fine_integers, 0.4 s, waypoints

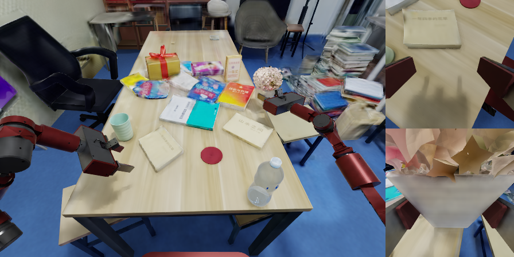R 848 -346 103, 90 40 -20, 41 -91 0, 70. L 466 240 111, 32 -48 -82, -83 -56 0, 91. Base. Head 0 45. Camera 97 0 613, 71 1 -70, 1 -100 -1
84832,-34642,10278,-21953,-4699,-18015,6965,46576,24006,11107,24306,-12940,7702,9138,0,0,0,-2,7797

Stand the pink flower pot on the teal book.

80999,-21032,16687,-20178,-7279,-16418,2870,46567,24007,11135,24306,-12930,7714,9143,0,-4,-23,0,7791
